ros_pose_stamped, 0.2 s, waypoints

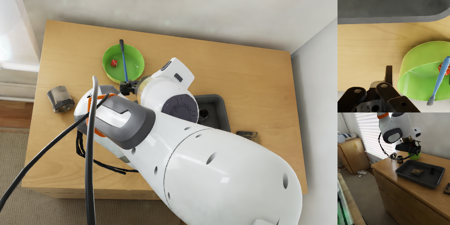R 626 -86 83, 52 10 -85, -18 98 1, 59. Camera 287 4 850, 32 -20 -93, 4 -97 23
pose: {position: {x: 0.6262, y: -0.0861, z: 0.0830}, orientation: {x: -0.084, y: 0.958, z: 0.027, w: 0.271}}
gripper: {position: 0.0593}

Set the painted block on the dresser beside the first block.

pose: {position: {x: 0.6021, y: -0.1098, z: 0.0801}, orientation: {x: -0.082, y: 0.973, z: 0.022, w: 0.217}}
gripper: {position: 0.0866}
